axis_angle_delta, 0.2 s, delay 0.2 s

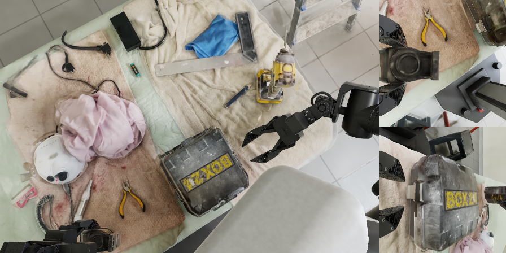R 209 -179 42, 2 82 -58, 100 -2 1, 43. L 220 312 97, -20 -32 -93, -85 52 0, 57. Camera 196 35 1076, 16 -10 -98, -52 -86 0

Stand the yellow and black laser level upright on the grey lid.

right position: 0.0 0.0 0.0; gripper: 4.4
left position: 0.1 0.0 0.8; rotation: 0.27 -0.46 -0.85 0.5; gripper: 1.6
